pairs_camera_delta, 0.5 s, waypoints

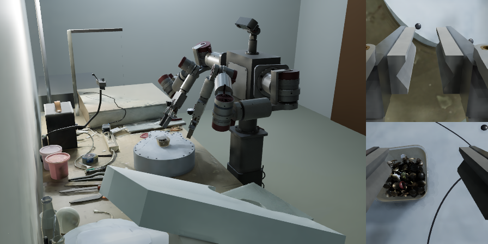R -108 17 1992, -52 85 -5, -35 -15 92, 52. L 35 59 1808, -30 82 49, 27 -42 87, 17. Camera 895, 0 -94 -34

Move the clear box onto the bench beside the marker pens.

R: position x=-6 y=+53 z=+9 rotation rx=+0.3 ry=+0.9 rz=+0.7 grip=-34 | L: position x=+0 y=+0 z=+0 grip=+1
